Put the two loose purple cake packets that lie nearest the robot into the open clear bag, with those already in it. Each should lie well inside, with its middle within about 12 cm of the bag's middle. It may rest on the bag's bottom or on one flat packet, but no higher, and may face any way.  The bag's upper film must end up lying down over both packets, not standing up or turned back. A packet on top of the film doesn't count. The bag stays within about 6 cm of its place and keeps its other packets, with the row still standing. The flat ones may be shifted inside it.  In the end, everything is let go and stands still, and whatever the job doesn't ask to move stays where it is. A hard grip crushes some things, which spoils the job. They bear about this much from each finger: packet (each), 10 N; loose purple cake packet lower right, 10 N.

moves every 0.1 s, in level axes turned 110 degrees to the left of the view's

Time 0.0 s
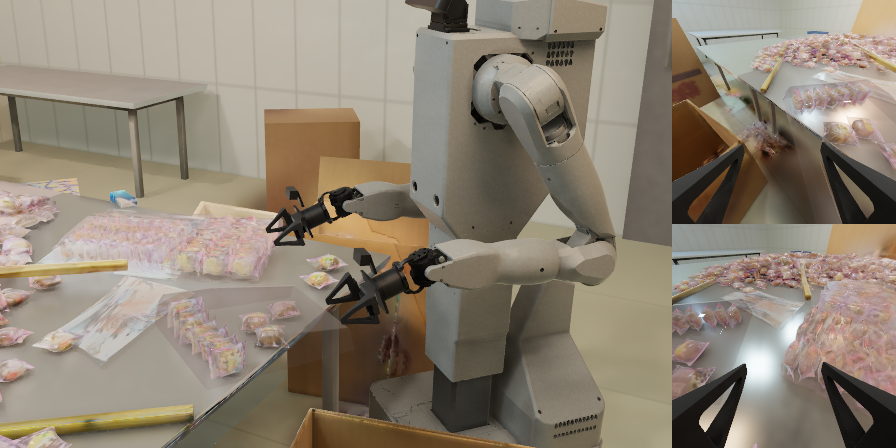C566 R579650326503535594600500497089e569640166 L456648325502534594600500498089e460639165

R495503490496497499500 L511506491502501500484
R490506481492494499500 L523511481503503500484
R489506479491493499500 L527516477502504499492
R491506479491493498500 L527520475501504499484
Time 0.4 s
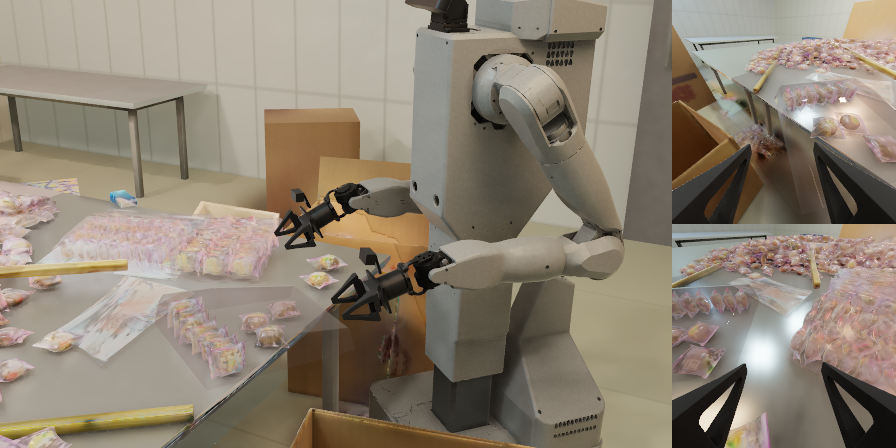C566 R575653319497545589600499504089e573637162 L463651320505529595600500495069e461636159

R490506478491492498500 L526517476503503500484e494486475
R490505480492493498500 L524515477503503500492e492487479
R491507479492493498500 L526516476502504500485
R489507478491493499500 L524517475502503500485
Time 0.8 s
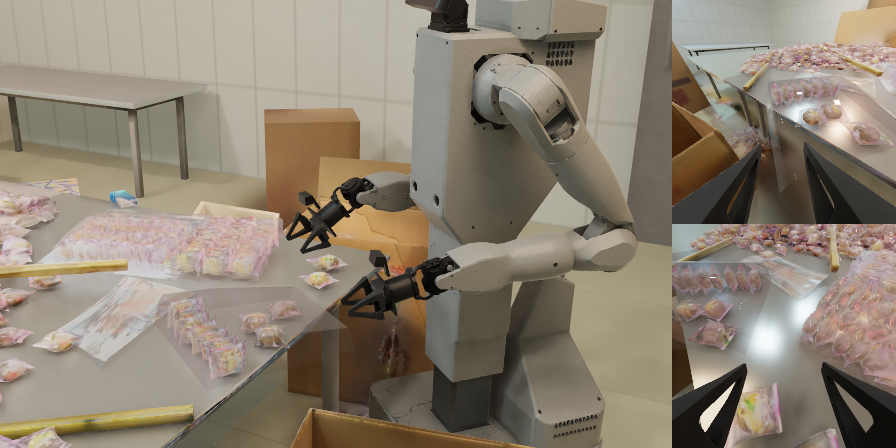C566 R570656310490556582599498514089e580635157 L472655312508524597600500491044e460632152

R490505479492493499500 L524515477502503499491
R490505479491493498500e523492492 L525520479502503499482
R489506478491493498500 L521522481502502500482e494493490
R491505481492493498500 L518522483501502500491e492494493
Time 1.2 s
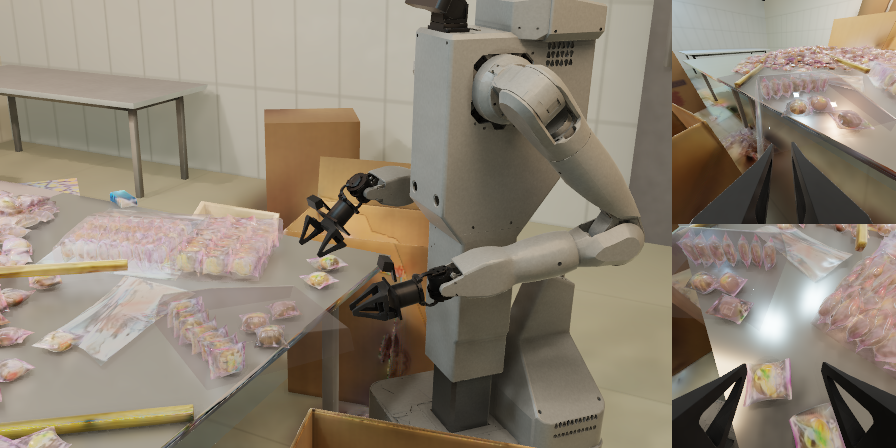C566 R566658301484566573597497524089e587632154 L481662305511520597599500488020e460628147

R493504484494494499500 L515520488500503500479
R494503488495496500500 L508518492499501500479
R495502491496497500500 L507516495500500500491
R496502493496497500500 L506511496
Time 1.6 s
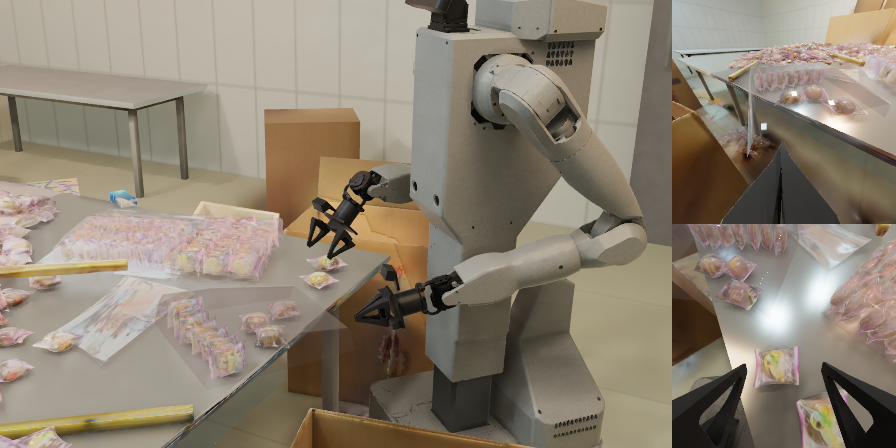C566 R564659296481571567596498529089e591630153 L483669302513521597599501487000e459628146

R496502494497497500500 L507510496
R498501495 L506507497e494501501
R497501495498498500500 L506506498e493501502
R497501495498498500500e512497502 L506506498
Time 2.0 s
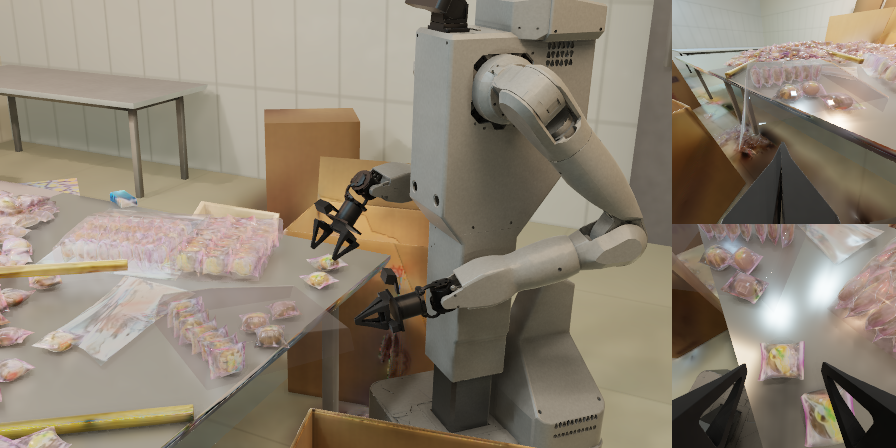C566 R562660294479574564595499532089e593629153 L485672301513521597599501487000e458628147

R498501496498498500500e514498502 L504507498
R500500498 L504505498
L503502498
L502500499
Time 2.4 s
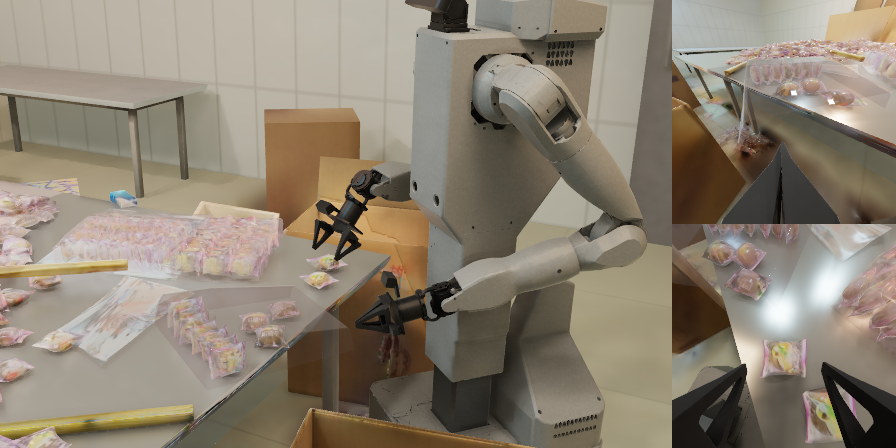C566 R562660293478574563594499534089e597628153 L485674301513521597599501487000e458628147

L502500499
L502499499
L503500499
hold
hold
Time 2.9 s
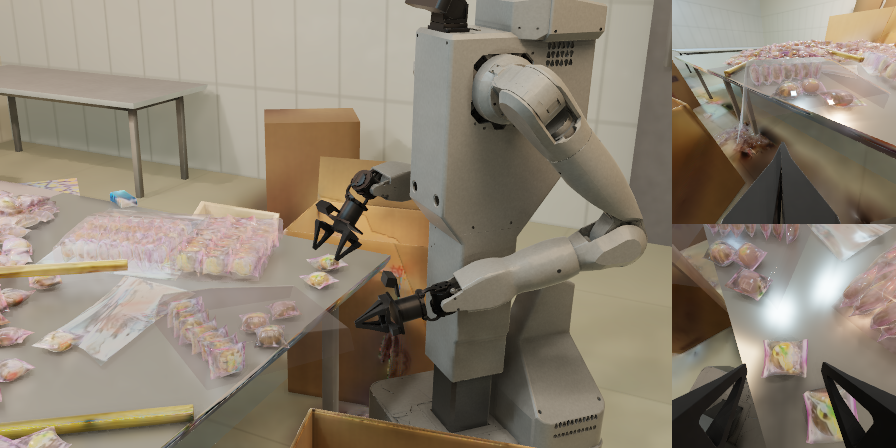C566 R562660293478574563594500534089e597628153 L486674301513521597599501487000e458629147

hold
hold
R498513504 L498505514501500499508
R497526508 L495510528503500499500
R499523508 L496507527503500500500
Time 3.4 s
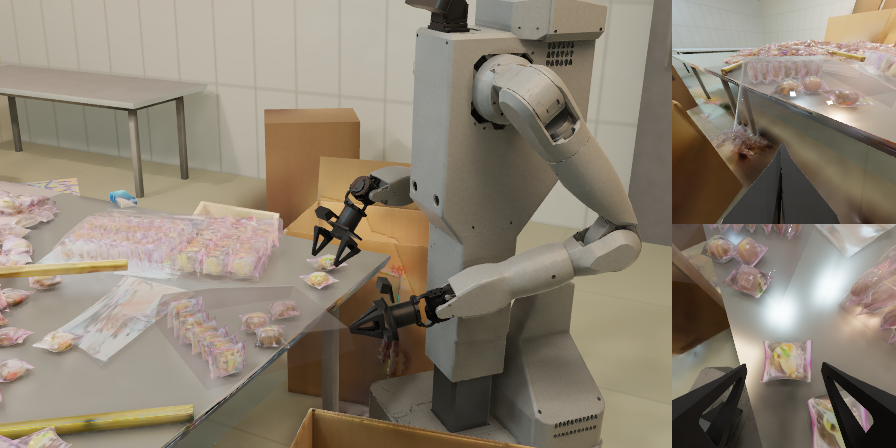C566 R560666294477575562594501534089e596629154 L485677306513519597599500486000e458632152

R500522508 L493499530
R498524510 L494497533
R498520509 L496501526
R499518506 L497482515
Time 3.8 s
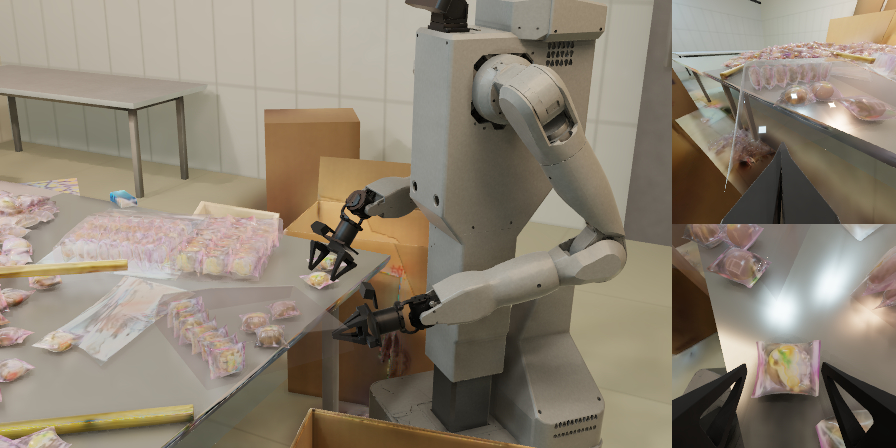C566 R560675297477575562594501534089e595631157 L483676317513518598599501487000e458636160

R500515506 L499468503
R499513506e504503507 L500468497
R500508504500500499495e506501505 L500469498
R501502501500500499495 L500466499
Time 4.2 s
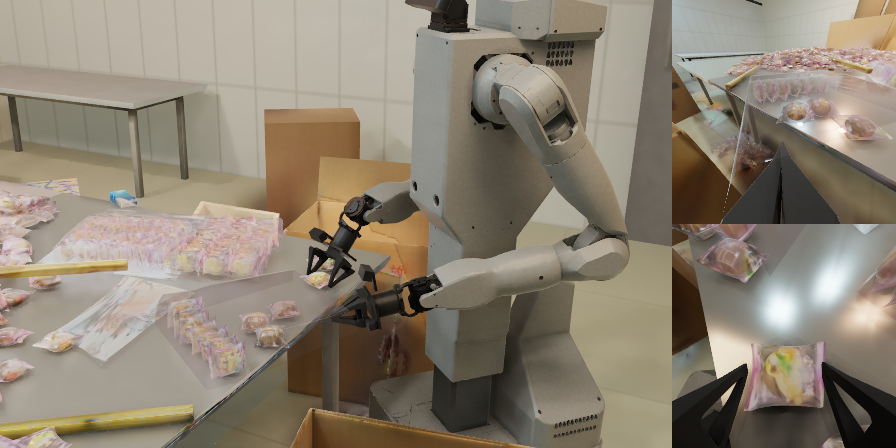C566 R560678298478575562594500534086e596632158 L483664317512518598599500487000e458636158

R502500501500500500495 L500468500
R500501500500500500495 L500467505
R500501500500500500495 L500468509
R500500501500500500495 L500468510
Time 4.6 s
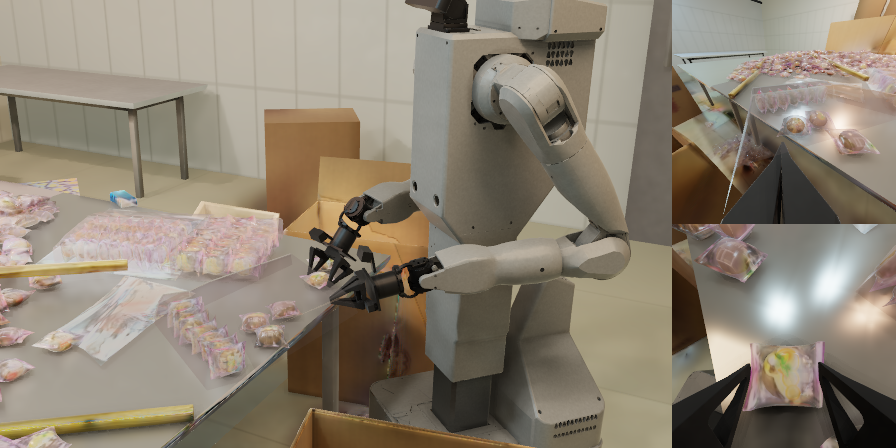C566 R560678298478575562594500533078e596632159 L483653318512519597599500487000e458636158

R500500501500500500495 L500463513
R500500501500500500495e506499502 L499463514
R500500500500500500495e507499502 L499465514
R500500500500500500495 L499467519502499499500
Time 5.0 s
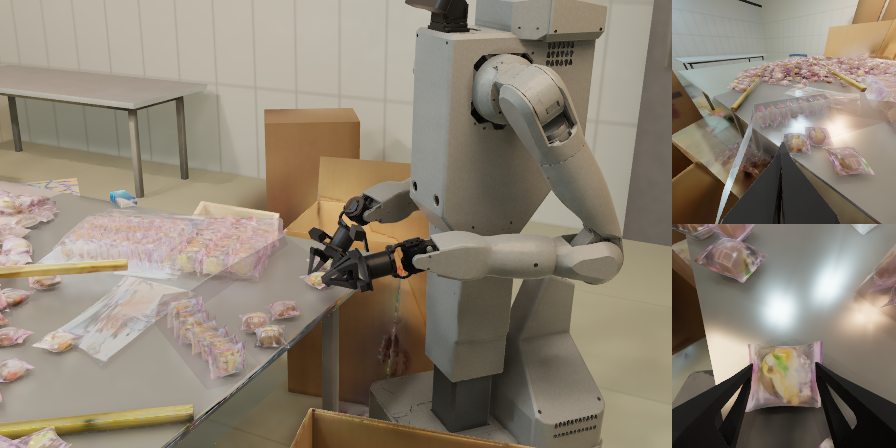C566 R560678299478575563594500533071e597632159 L483640323513518597599501487000e459638163

R500500500500500500495 L498470523501497499500
R500500500500500500495 L497472523501497500500
R500500500500500500495 L496470526502497500500
R499500500500500500495 L495471528501496500500
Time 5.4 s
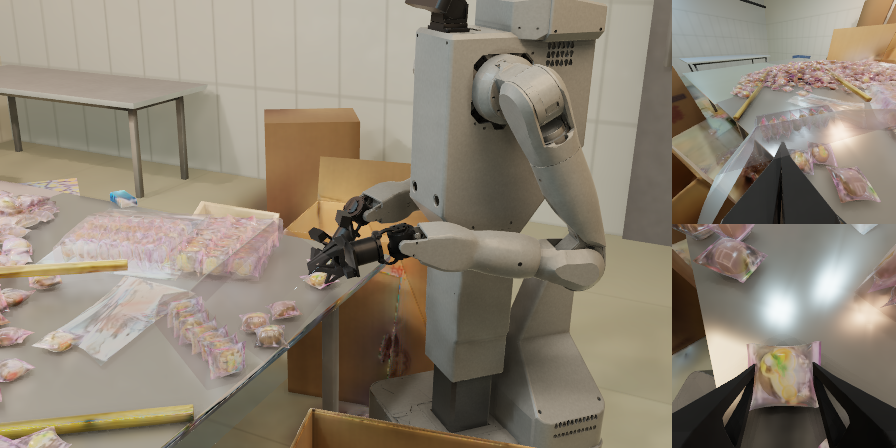C566 R560678299478575563594500533063e598632159 L482631332509519598600500490000e462642173

R499500500500500500495 L495473526501496500500
R499500500500500500495e508498502 L495476529e498511537
R500500500500500500495e509498502 L494480532e492511541
R501500500500499500495 L494483530
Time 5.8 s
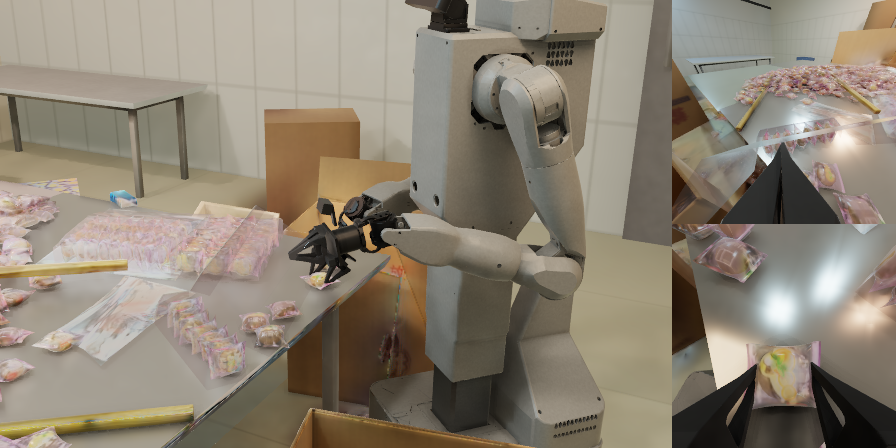C566 R560678299478575562594500533059e599631160 L481622343507518598600500493000e463646187

R502500500500500500495 L493482531
R500500500500500500495 L494481533
R500500500500500500508 L495485530
L497488518
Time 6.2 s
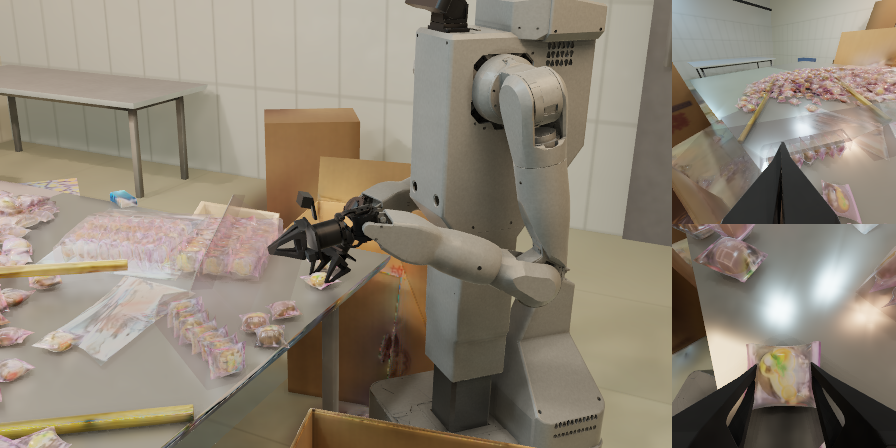C566 R560678298478575562594500534059e600631160 L478616355506517598600501494000e462649201

L499494506e495501508
Le495500500
L499502499
hold
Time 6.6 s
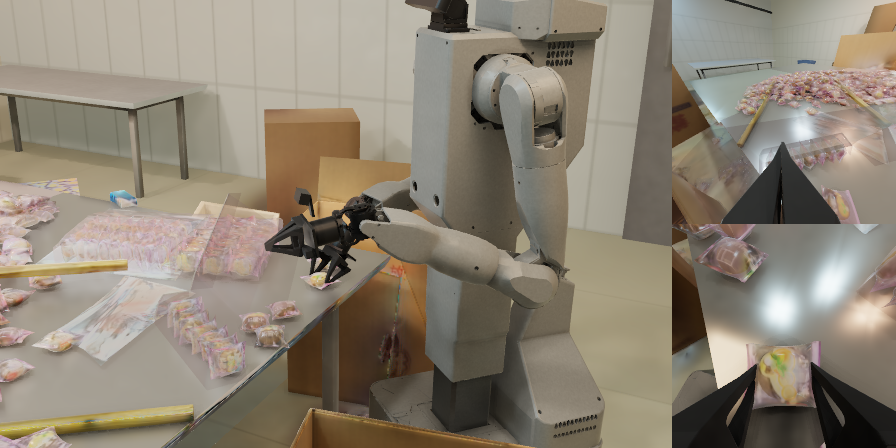C566 R560678298478575562594500534059e600631160 L478615356506517598600500494000e462649203

R500489501
R499480503
R499476504
R500484504e509499505
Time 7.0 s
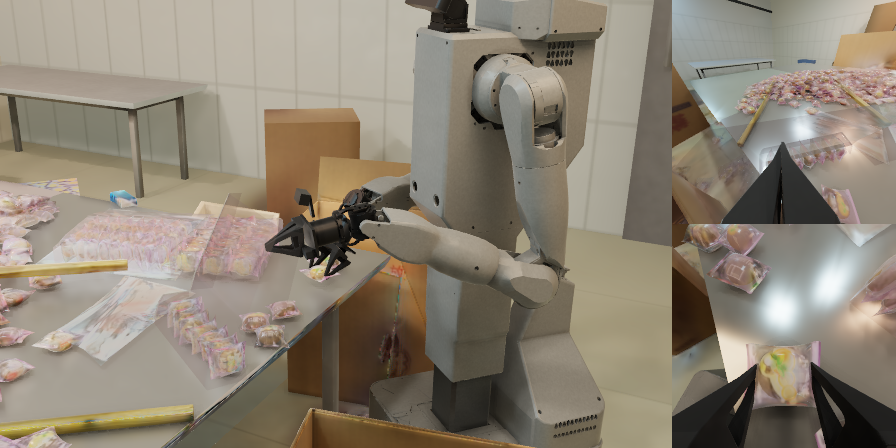C566 R559672299477575562594501534059e600632161 L478616355506517598600500494000e462649203

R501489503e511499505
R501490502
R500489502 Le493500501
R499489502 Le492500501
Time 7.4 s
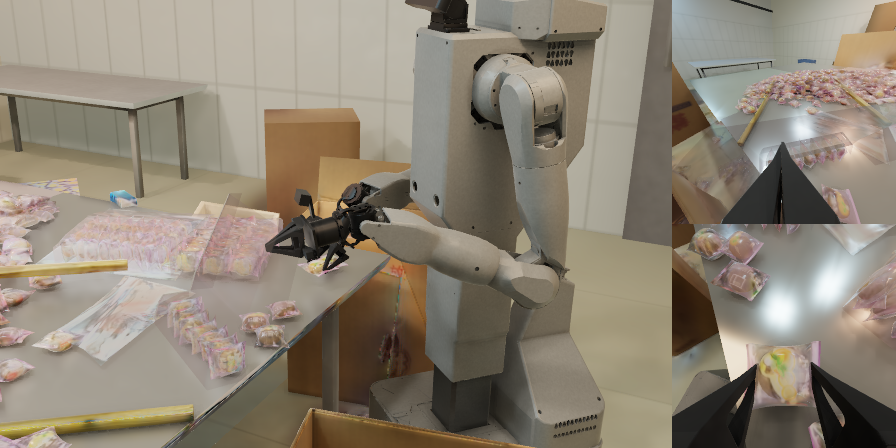C566 R559669300477575562594500534060e603631162 L478616355506517598600500494000e461649203

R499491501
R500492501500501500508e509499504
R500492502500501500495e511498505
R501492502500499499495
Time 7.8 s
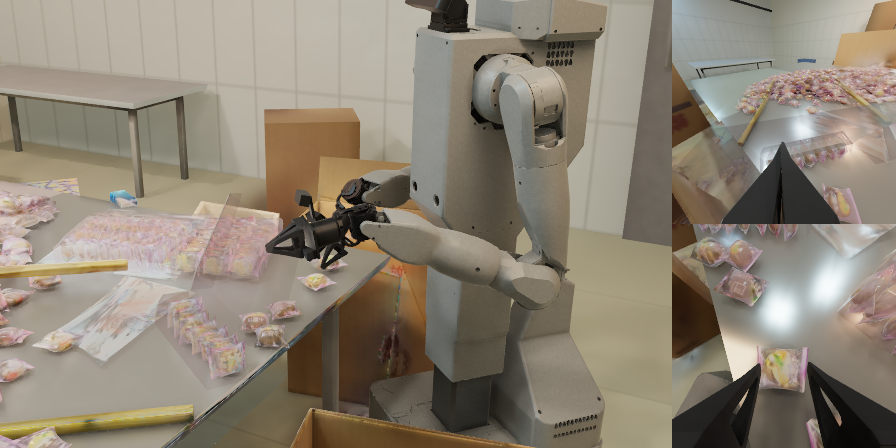C566 R560666301478575563594500533054e605631164 L477616355506517598600500494000e460649203

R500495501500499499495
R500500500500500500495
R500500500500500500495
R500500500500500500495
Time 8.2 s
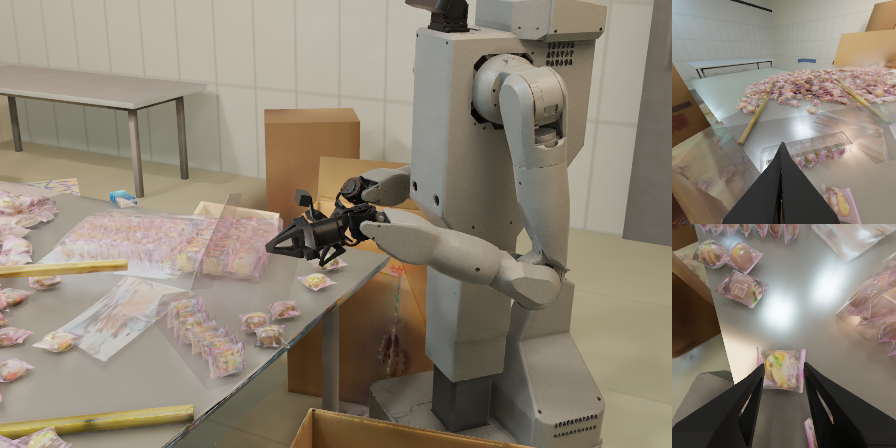C566 R560665301478575563594499533046e606631164 L478616355506517598600500494000e460649203

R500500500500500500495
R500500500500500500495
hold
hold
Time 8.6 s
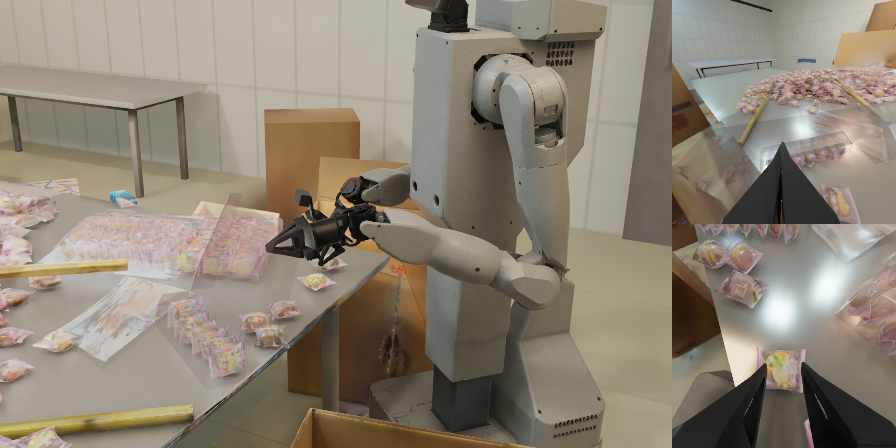C566 R560665301478575563594499533041e606631164 L478616355506517598600500494000e460649203

hold
R499500496500501500540
R498500493500503500540
R497500490500503500536
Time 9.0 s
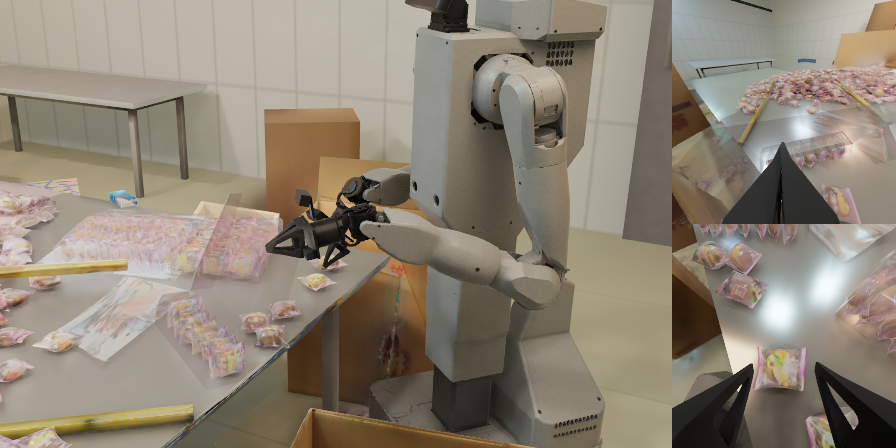C566 R559664300479575563595500531078e605631163 L478616355506517598600500494000e460649203

R495502489499503500517e498496490
R496511495499502500506e503497497
R496519501
R498525506
